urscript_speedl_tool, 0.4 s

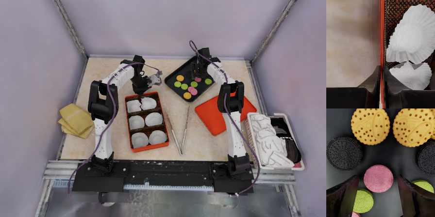R 240 911 731, -4 86 51, 100 0 8, 60. L -114 868 572, 32 95 6, 20 0 -98, 4. Camera 932, 1 88 48, 100 -1 0

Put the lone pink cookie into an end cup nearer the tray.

speedl(in_tool([-0.003, 0.003, 0.000, 0.01, -0.02, 0.00]), a=5) # right
rq_move(155) # right
speedl(in_tool([0.001, 0.002, 0.002, -0.01, 0.00, 0.00]), a=5) # left
rq_move(164) # left
